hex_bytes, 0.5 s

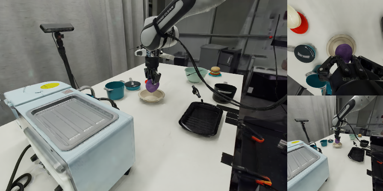R 42 338 764, 0 100 0, 49 0 -87, 36. Camera 427, -1 47 89, 100 2 0

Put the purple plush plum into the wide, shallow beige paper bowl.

7FF7FA9C6800800800FF4
